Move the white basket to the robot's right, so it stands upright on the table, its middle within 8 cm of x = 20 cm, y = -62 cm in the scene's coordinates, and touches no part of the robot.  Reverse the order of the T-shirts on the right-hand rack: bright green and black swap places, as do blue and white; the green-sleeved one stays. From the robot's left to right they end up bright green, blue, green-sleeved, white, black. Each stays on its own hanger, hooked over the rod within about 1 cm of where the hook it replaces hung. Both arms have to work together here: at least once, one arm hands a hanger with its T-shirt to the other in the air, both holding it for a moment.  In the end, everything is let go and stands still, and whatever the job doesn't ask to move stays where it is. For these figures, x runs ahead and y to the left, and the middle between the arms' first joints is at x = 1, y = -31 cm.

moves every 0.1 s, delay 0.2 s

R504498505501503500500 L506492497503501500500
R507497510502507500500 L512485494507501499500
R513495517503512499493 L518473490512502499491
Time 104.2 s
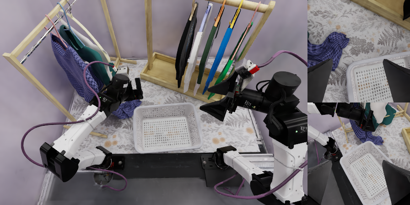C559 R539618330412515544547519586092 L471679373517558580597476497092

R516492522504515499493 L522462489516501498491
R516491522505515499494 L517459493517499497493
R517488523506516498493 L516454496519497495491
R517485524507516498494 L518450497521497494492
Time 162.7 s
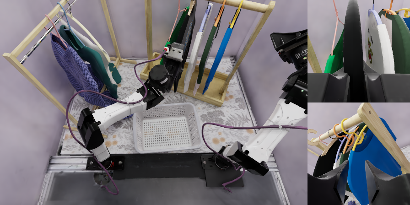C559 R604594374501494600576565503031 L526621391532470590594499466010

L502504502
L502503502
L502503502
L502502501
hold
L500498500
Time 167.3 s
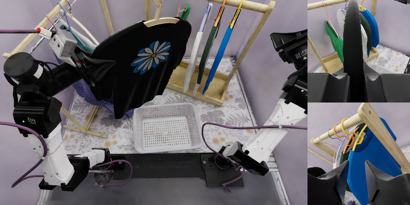C559 R604594374501494600576565503031 L470587340578490562562503422010

L500508487489512500490
L507510490489512499490
L515514496489512498490
L519514502490510498490
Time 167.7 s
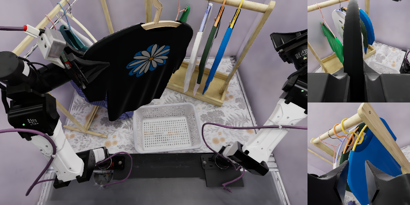C559 R604594374501494600576565503031 L469584334583492555556506417010

L522517508489508497490
L521520517488501498490
L520523525487495499490
L520524529488491501490
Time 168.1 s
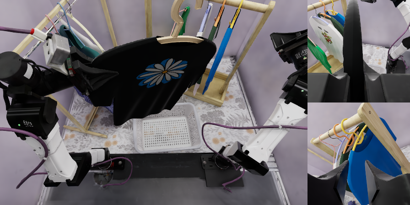C559 R604594374501494600576565503031 L477584326593491536537506407010

L520527530488488502490
L521529531489487504490
L522530530490485505490
L523527527492485506490
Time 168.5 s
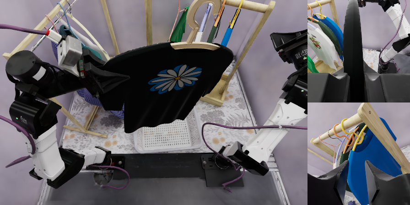C559 R604594374501494600576565503031 L486585323595490530530500405010

L523526525493484506490
L524525524494484506490
L525525522495483506490
L526523522497482506490
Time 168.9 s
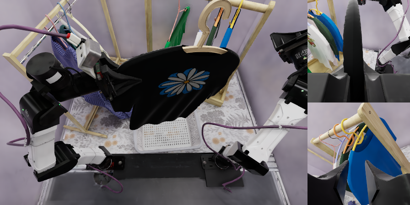C559 R604594374501494600576565503031 L493588323594492533532496405010

L527520519498481506490
L527515517500480504490
L527512515501479503490
L527512513502478502490
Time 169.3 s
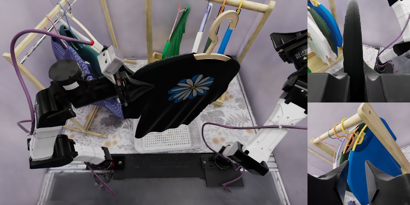C559 R604594374501494600576565503031 L501593322592498539538494408010

L527512511502477502490
L529512509502476502490
L531513506503474501490
L533515504503473501490
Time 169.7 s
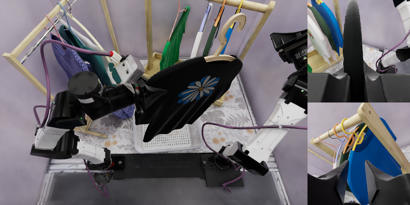C559 R604594374501494600576565503031 L509595319588499548548495412010

L536518503504473502490
L538518503504474502490
L536518503504477502490
L537521505504480502490
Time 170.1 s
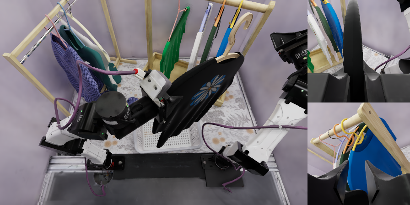C559 R604594374501494600576565503031 L522598315576496564564496423010

L538523506505483502490
L539523507505485502490
L541526511505487502490
L542529515505489503490
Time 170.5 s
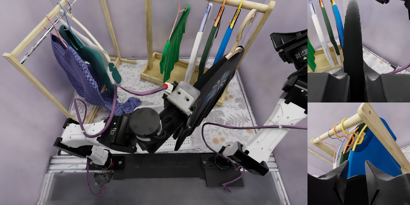C559 R604594374501494600576565503031 L534601316565492576576496435010

L531526515504491504490
L528527522505491504490
L528528525506492504490
L532531531507492504490
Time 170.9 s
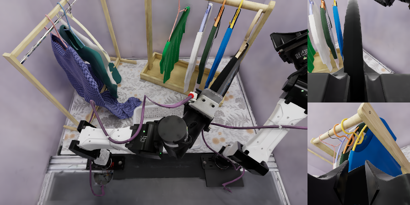C559 R604594374501494600576565503031 L544605318559488580580495441010

L536535534507493504490
L538537535508495505490
L537536534509497505490
L535532534510499504490
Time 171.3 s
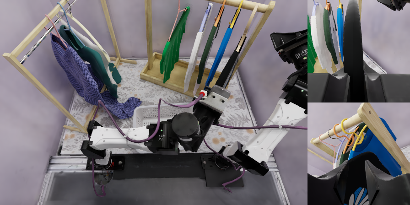C559 R604594374501494600576565503031 L551609327551484585585493448010

L534530534511501503490
L532529535512502502490
L530527533512503502490
L525523524510503503490
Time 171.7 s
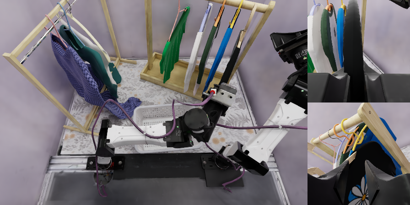C559 R604594374501494600576565503031 L559616338546477586588494452010

L522519519510504504490
L519517515510504504490
L518517515509505504490
L517519515508504505490
